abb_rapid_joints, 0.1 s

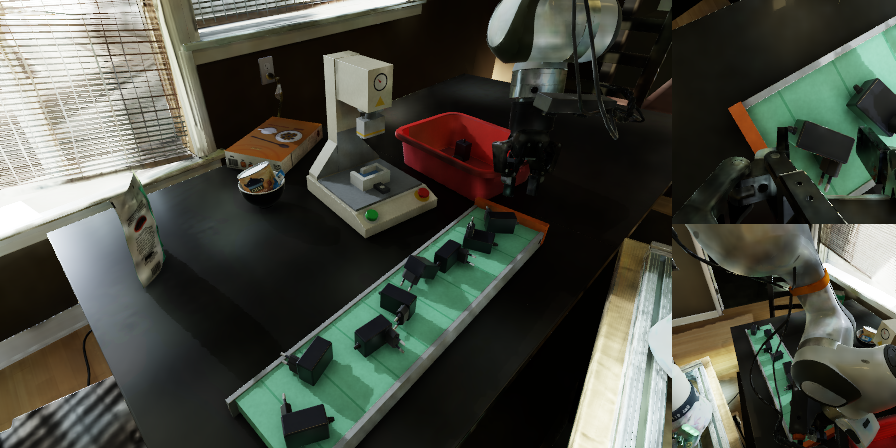R joints -28 10 -11 -144 14 134 -13, 306 -216 132, -16 32 -93, 61 78 16, 52. Camera 191 502 535, 51 -63 -59, -80 -60 -4
MoveAbsJ [-28.1,10.4,-10.8,-143.6,14.0,133.8,-12.8], vmax, fine, tool0;
g_MoveTo 52.4;

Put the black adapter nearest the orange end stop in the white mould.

MoveAbsJ [-31.4,11.5,-12.3,-142.0,25.9,128.5,-5.1], vmax, fine, tool0;
g_MoveTo 52.1;
